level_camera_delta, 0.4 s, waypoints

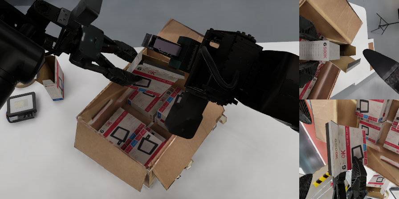R 43 505 397, -27 70 66, -89 -45 11, 94. L -26 577 391, 79 61 -7, -9 0 -100, 37. Camera 838, 0 88 48, 100 0 0

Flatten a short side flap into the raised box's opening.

R512485510477516518489 L495490505504497499483
